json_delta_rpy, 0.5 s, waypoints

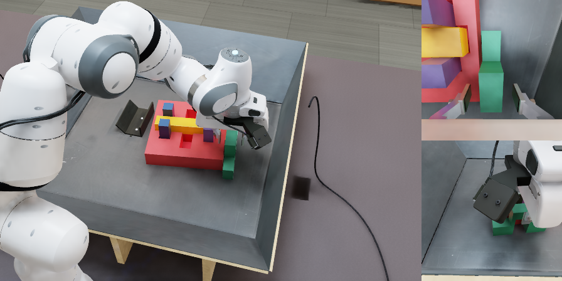R 532 -266 89, 0 0 -100, 15 -99 0, 61. Camera -331 -448 1076, 64 18 -75, 27 -96 0

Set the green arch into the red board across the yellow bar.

{"arm": {"position": {"x": 1.0, "y": 0.2, "z": -3.2}, "rotation": {"roll": 0.0, "pitch": 0.0, "yaw": 0.1}, "grip": 0.63}}
